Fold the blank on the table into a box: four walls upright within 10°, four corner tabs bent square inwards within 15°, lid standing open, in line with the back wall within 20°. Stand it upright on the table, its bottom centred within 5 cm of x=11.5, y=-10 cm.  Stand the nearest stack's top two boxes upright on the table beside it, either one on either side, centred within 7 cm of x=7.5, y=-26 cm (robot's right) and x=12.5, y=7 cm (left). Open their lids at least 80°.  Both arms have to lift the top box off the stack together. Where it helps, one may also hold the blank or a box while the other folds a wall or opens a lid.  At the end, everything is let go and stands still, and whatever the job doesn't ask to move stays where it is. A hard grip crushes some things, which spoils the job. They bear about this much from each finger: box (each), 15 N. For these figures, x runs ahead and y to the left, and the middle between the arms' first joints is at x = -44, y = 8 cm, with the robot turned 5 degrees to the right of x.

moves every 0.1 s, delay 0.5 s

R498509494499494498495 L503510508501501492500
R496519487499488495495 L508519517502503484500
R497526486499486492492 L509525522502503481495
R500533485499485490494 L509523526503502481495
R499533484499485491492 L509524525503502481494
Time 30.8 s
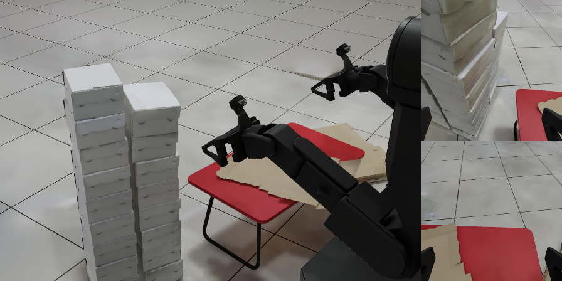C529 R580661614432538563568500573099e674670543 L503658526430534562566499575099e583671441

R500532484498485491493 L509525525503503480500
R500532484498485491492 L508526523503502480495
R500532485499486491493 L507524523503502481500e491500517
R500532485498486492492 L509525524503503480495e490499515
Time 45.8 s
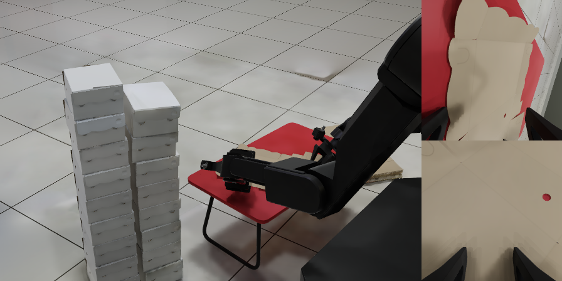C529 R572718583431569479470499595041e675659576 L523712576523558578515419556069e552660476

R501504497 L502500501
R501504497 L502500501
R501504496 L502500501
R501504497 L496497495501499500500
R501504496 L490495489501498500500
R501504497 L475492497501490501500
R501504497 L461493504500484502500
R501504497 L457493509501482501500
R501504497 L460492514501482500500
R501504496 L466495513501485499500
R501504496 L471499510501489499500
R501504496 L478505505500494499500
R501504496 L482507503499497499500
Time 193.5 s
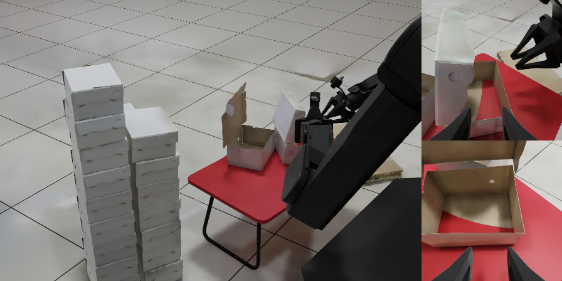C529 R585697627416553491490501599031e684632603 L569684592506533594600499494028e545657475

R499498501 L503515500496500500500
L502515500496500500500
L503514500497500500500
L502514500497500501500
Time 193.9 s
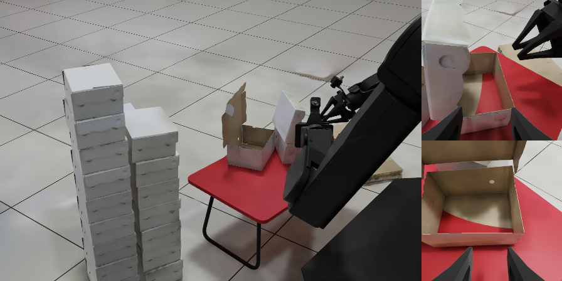C529 R585697627416553491490501599031e684632603 L570689593505536593600500494043e546657476

L501513499
L500509499
L499507498
L499506499
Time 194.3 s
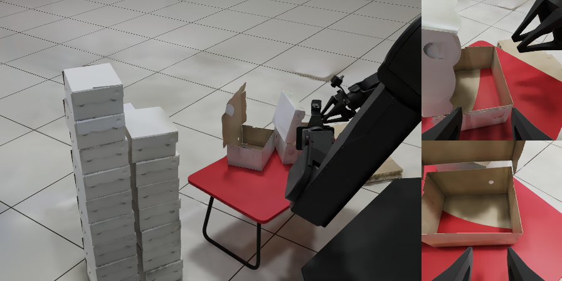C529 R585696627416553491489500599031e684631603 L571692594505539592600500494043e547657478

L499506499
L499506499
L500505499
L500503499
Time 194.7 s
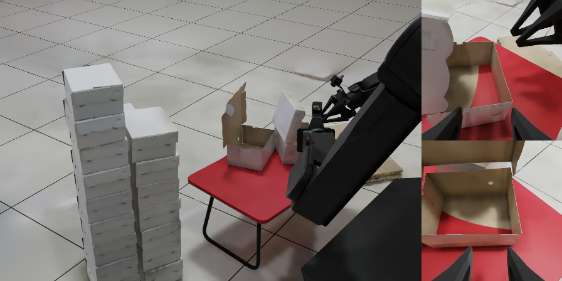C529 R585696627416553491489500599031e684631603 L572693594505540592600500494043e547657478

hold
hold
hold
L506505508502501499495
L511509516504503499495
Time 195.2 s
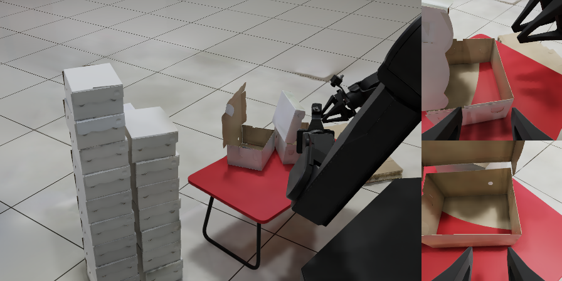C529 R585696627416553491489500599031e684631603 L571695594505541591600500494043e548657479

L511512519502503500492
L506511518501502500492
L496506518501500501492
L493505518500499501492
L495506511499500500495
L496508505
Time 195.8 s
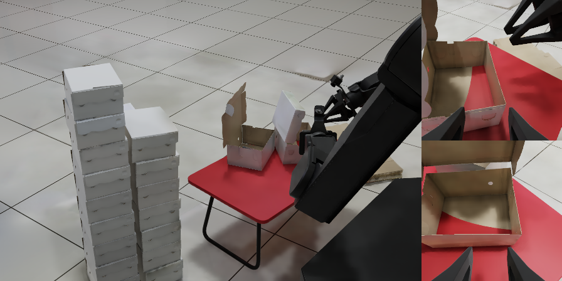C529 R585696627416553491489500599031e684631603 L576697597508538592600499491037e550657482

R501497503500500501500 L494508500
R502494505 L495509499
R503493507500501501500 L495509498
R504493509 L495510497
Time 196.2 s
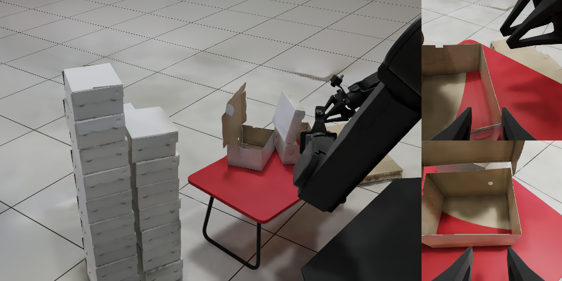C529 R585696627416553491489500599031e684631603 L577700603510536593599500490025e552656489

R505493509500501501500 L495510497
R504493509 L494511497
R505494510500501501500 L494512496
R505497509 L494511496
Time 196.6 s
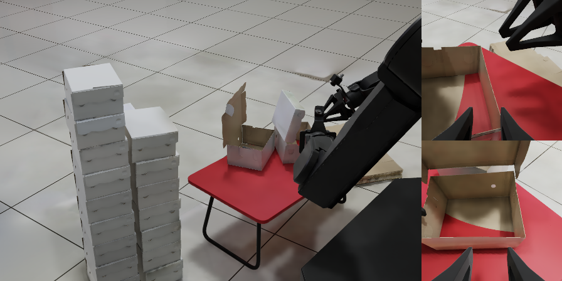C529 R584695627415552490489500599031e684631604 L577700605510535593599500489024e553656491

R505499507 L494510496
R504500505 L494510496
R504500505 L494510496
R504500505 L494509496
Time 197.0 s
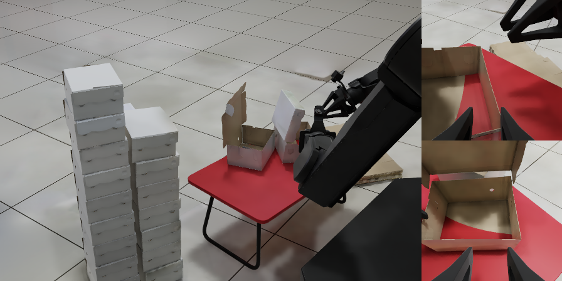C529 R585692629414551490489500599031e685630604 L576700606510534593599500489024e553655491

R504500505 L495509496
R503500504 L494509496
R501500502 L495509496
L495509496
L495509496
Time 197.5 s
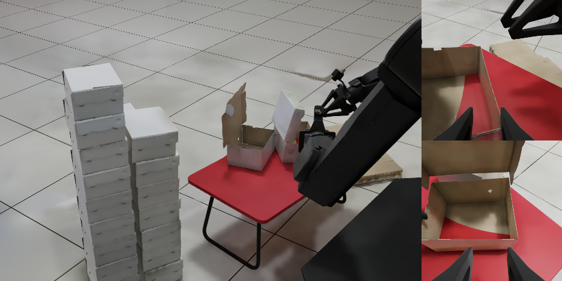C529 R585692630414550490489500599031e685630604 L576700606510534593599500489024e553655492

L495509496
L495509496
L495509496
L495509496
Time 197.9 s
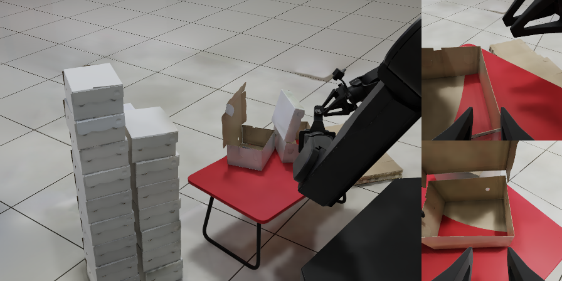C529 R586692631414551491490500599031e685629605 L576700606511534593599500489024e553655492

R502492508500501502508 L496509499
R504484515500501503508 L498509502
R497483517501501503508 L501509508
R488486514 L504509513498500500500
R479493502 L506509514
R477498496 L507510511498501500500
R477502490 L507510507
R484503491 L505510502
R488502493 L504509499
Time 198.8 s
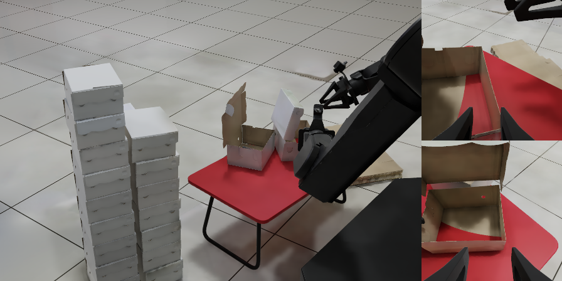C529 R586687635413548492491500600038e685627606 L576700608510534594599501490024e553654494

R488503493 L503509498
R485503491 L503509498
R485503491 L503509498e499496505
R487504492 L504509498e499496505
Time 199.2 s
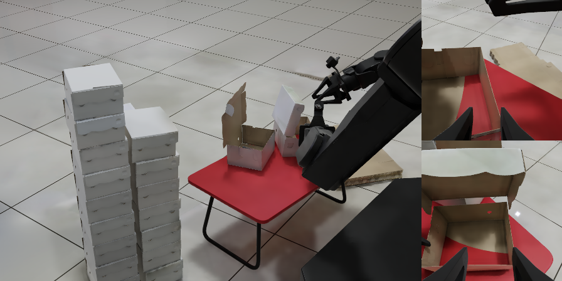C529 R580684637412547493491499600040e681628607 L578700615510534594599501489024e556652501

R488504492 L504510497497502502500
R489504492 L503509497
R491504491 L503509496
R493504492 L503509496
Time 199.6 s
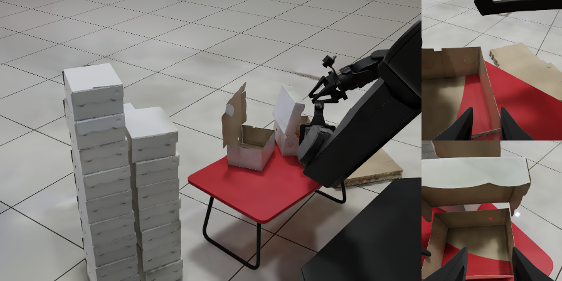C529 R577683637412547493491499600040e679628607 L578700616510534594599500489024e557651503

R494505492 L503509495
R494505492 L502509495
R494504492 L503509495
R494504492 L503509495
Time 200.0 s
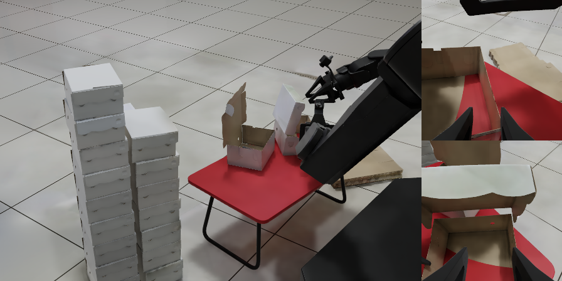C529 R575683637412547493491499600040e677629607 L578700617510534593599501489024e556650505

R495503494 L502509495
R498501497 L502509495
L502509495
L503509495
L503509495
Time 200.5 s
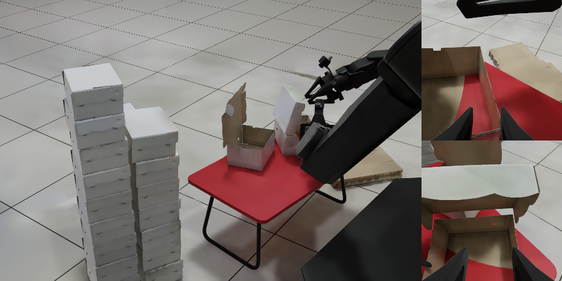C529 R574684636412547492491499600040e677629607 L578700617510534593599501489024e556649505

L502509495
L502509495
R486498501 L503509495
R472496502500501500500 L502509495
R469491501 L503509495
R479491498 L503509495
R489495500500500497500 L502509495
R488494500500500496500 L503509495
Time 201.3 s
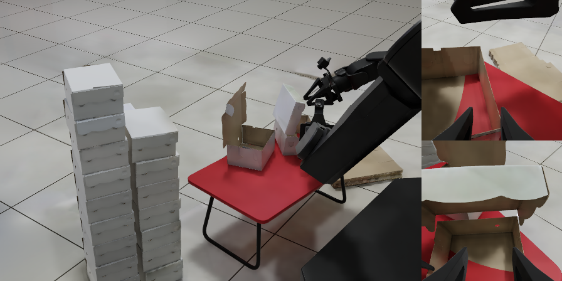C529 R573684635412547492490500600040e676630607 L578700617510534593599501489024e556649505

R482490498500500497500 L502509495
R481491497500500496500 L502509495
R480492496500499496500 L502509495
R478492496500499497500 L503509495
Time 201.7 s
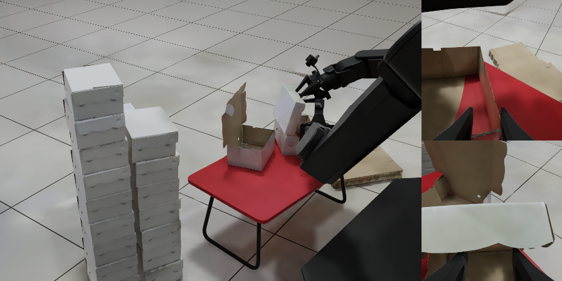C529 R564682635413548492491500600040e669631608 L578700617510534593599501489024e556649505

R479494496500499497500 L503509495
R483498498500500496500 L503509495
R487500500500500496500 L503509495
R488499499 L503509495
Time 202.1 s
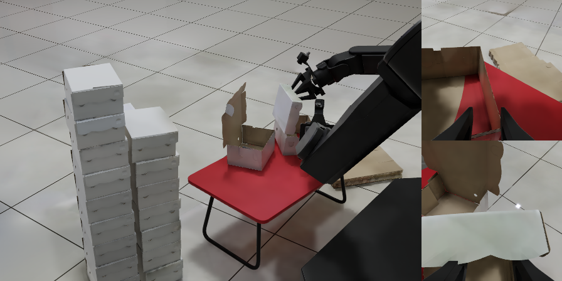C529 R559680636417555493492500600040e664630608 L578700617510534593599501489024e556649505

R491499500499500499500 L502509495
R494501499 L503509495
R502503500 L503509495
R508505500 L503509495
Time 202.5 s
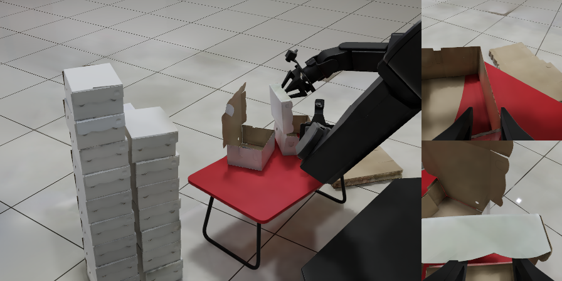C529 R552678634420560493491500600040e658629609 L578700617510534593599501489024e556649505

R510505501 L502509495
R511505501 L503509495
R514507502 L503509495
R516508502 L502509495
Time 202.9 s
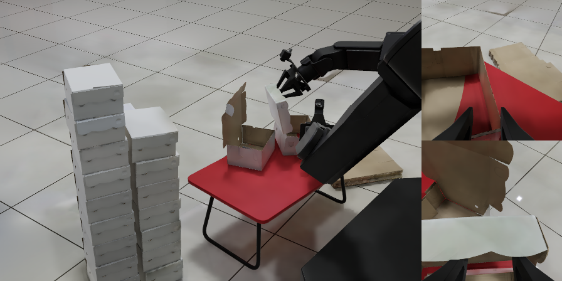C529 R549678634421561493491500600040e655629609 L578700617510534593599501489024e556649505

R516507502 L502509495
R514504501 L503509495
R513504501 L503509495
R511503501 L503509495
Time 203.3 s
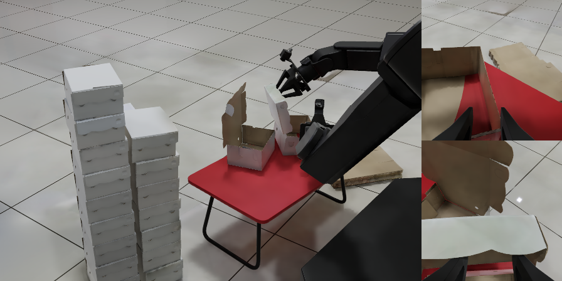C529 R549678635420560493491500600040e655629609 L578700617510534593599501489024e556649505

R508502500 L503509495
R507501500 L503509495
R507502500 L503509495
R507502501 L502509495
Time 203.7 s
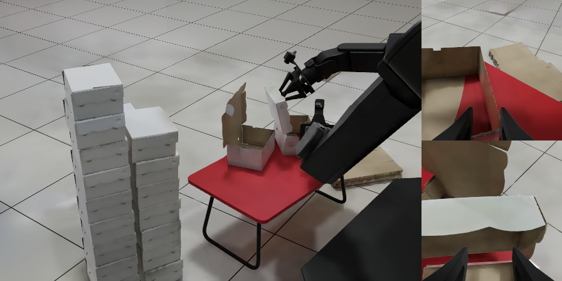C529 R552680635421561493491500600040e657629609 L578700617510534593599501489024e556649505

R507502501 L502509495
R506502501 L503509495
R503500500 L502509495
L503509495
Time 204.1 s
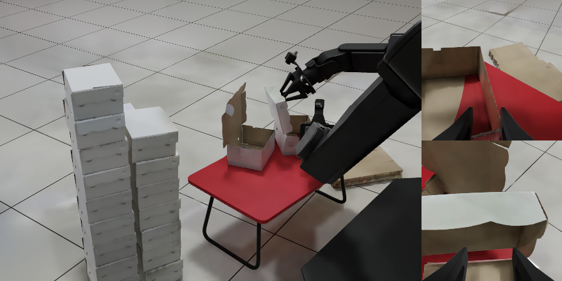C529 R553681635421561493491500600040e658629609 L578700617510534593599501489024e556649505

L502509495
L503509495
L502509495
L502509495
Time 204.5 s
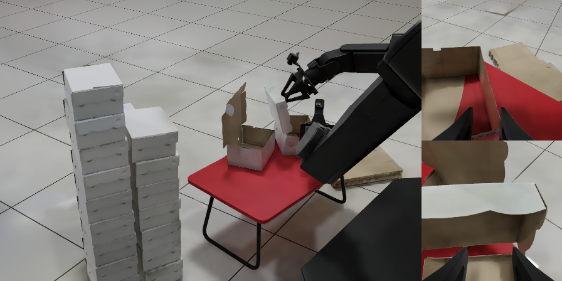C529 R555681635421561493491500600040e659629609 L578700617510534593599501489024e556649505

L502509495
L502509495
R508498500 L501501498
R516495501 L499493500
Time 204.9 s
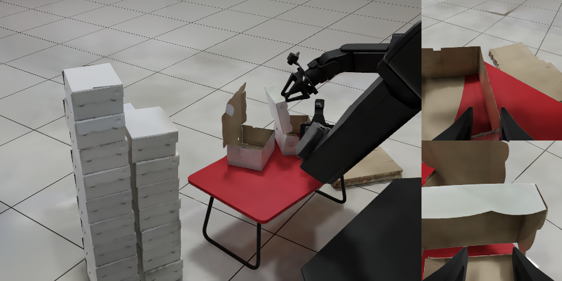C529 R555681635421561493491500600040e660629609 L578700617510534593599501489024e556649505

R521493502 L501485487499501500509
R520492501 L505477474502501499509
R512492498 L505478471504501499506
R510490494 L504479470502501499515
R510487492500499501500 L505473470501501499515
R512484491501498502500 L502468466502501499509
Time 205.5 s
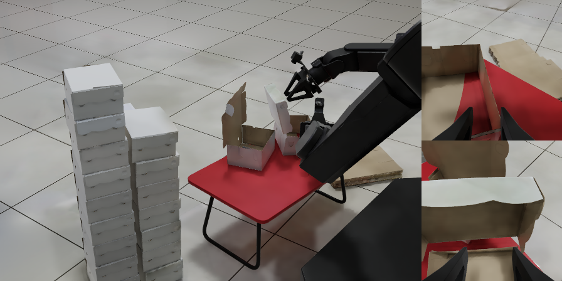C529 R559680635421561493491501600040e663629609 L579700617510538592599501488026e555650504

R507489496 L501478476
R506489494500499502500 L498477478501501499515
R506486490 L492473476499499500515
R510483488500499502500 L487468468499499500509
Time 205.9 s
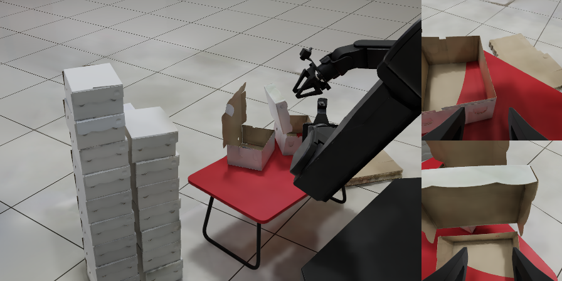C529 R565677634421561492490501600040e670628609 L579696606509541591599500490042e551653493

R506487492 L491478477
R503488490501499501505 L492474479502499499515
R503486487500499501505 L489472475499498500515
R506482483500498502500 L486468467499498500509
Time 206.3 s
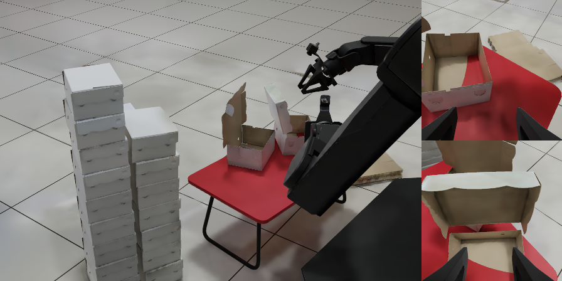C529 R568672632420559491489501599040e676627609 L578690597509544589599500490056e546655484

R504488490 L487475478
R499490488 L487476481502498499509
R496490484 L482477477500497499509
R495486478500498501500 L474474471500496500506
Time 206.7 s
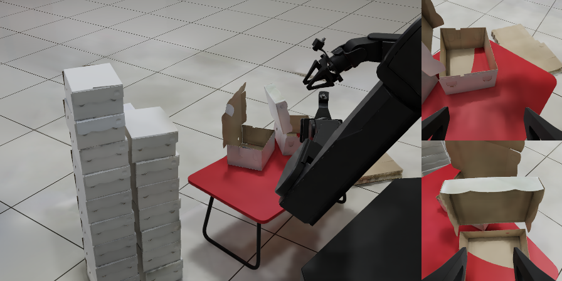C529 R571667628419558490488501599042e681625608 L575685587508549587600500491070e541654476

R497490484 L480480480e492497475
R495492486500499500500 L483479482502498499506e495497476
R493493485 L480480479501497499506
R490491478500499499500 L471476473501496500500
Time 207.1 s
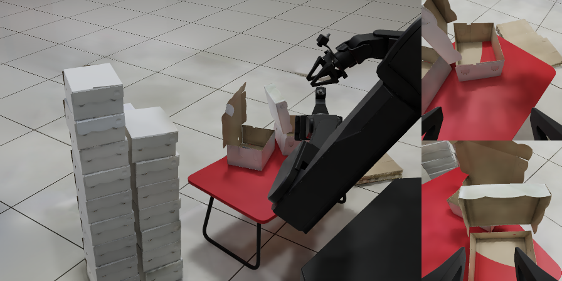C529 R573663624419557490488501599043e685624608 L570679579505552585600500494080e537652468

R491494482 L478481481502497501500
R489494480e493511496 L481480482502497501506
R487494478499499500500e490514495 L480479479501497499506
R484492473499498501500 L472477475501496500500
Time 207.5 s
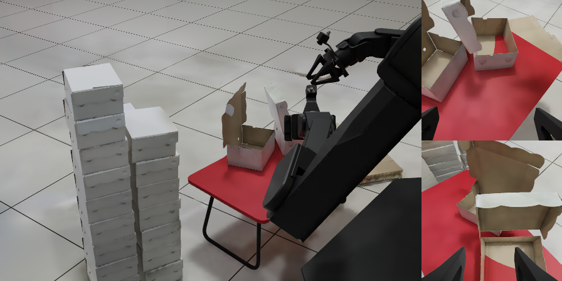C529 R571659618419558489487500599043e685625607 L563675571502555584600500498086e534651460

R487493479 L477482480501496502500
R489495484500499500500 L486483485502498501507
R490496486 L490482487502499500507
R488494484 L485484485
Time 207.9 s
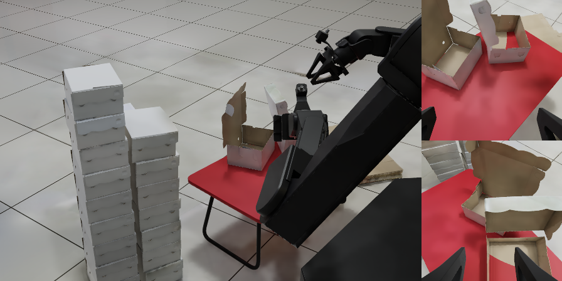C529 R570657614421560490488500599043e685625607 L555671564498557582600500502091e530647452

R489495486 L487485487502498501500
R491497488 L491485490e500497486
R492498490 L494485491502499500500
R492498490 L494488491
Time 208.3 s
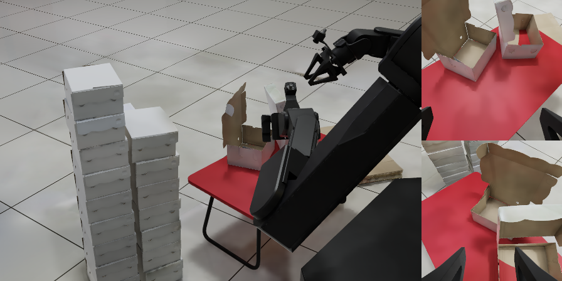C529 R568655608422561490488501599043e683628606 L547668558494558581600500507097e527644445

R492499491 L494488491
R492498490500499500500 L493488491
R492498490 L494487492501499501500
R492498491 L496488494
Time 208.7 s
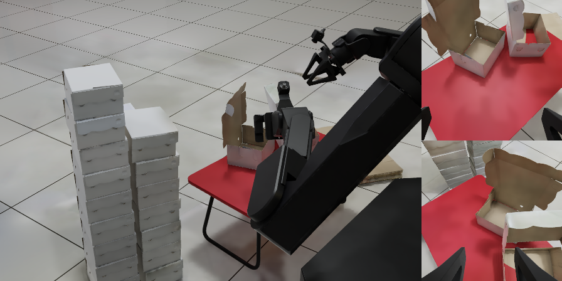C529 R566654605421561490487501599043e682629606 L543666554492558581600500509099e526642441

R493498493 L500487497
R494499496 L499488497503501501500
R494499496 L499489497503500501500
R494499496 L498489497
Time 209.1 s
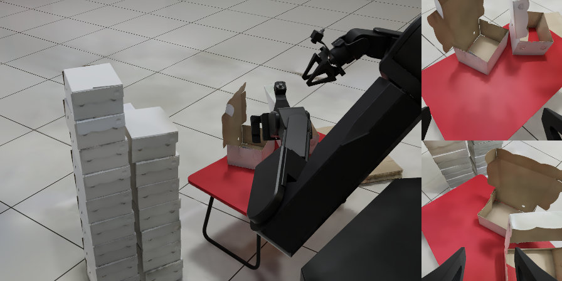C529 R566654603422562490488501599043e681630605 L540666552492560580599500511099e526641439

R494499496 L499490497
R495498497 L500493498
R497498499 L500497498
R498498501 L501498499
hold
